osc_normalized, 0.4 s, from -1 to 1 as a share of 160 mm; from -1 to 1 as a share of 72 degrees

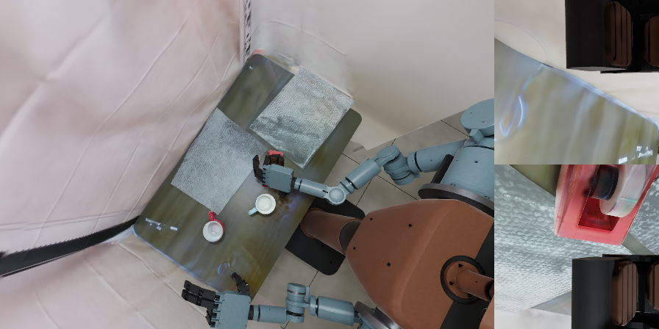R 419 -77 68, 10 -75 -66, -99 -5 -10, 101, tips -76 -56 119, -104 -170 114, -81 -184 110, -14 -82 62, 5 -92 52. L 363 412 172, 29 2 -96, 69 69 23, 147, tips -81 47 121, -118 210 87, -92 222 82, -12 82 61, 8 91 53. Camera 439 97 1059, 8 -11 -99, -84 -55 0

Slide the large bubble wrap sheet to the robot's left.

[0.219, -0.094, 0.425, 0.097, -0.083, 0.063, -0.55, -0.004, 0.010, 0.005, -0.013, -0.023, -0.009, -0.012, -0.022, -0.010, 0.000, 0.000, 0.000, 0.000, 0.000, 0.000, 0.000, 0.000, 0.000, 0.000, 0.000, 0.000, -1.00, 0.000, 0.000, 0.000, 0.000, 0.000, 0.000, 0.000, 0.000, 0.000, 0.000, 0.000, 0.000, 0.000, 0.000, 0.000]
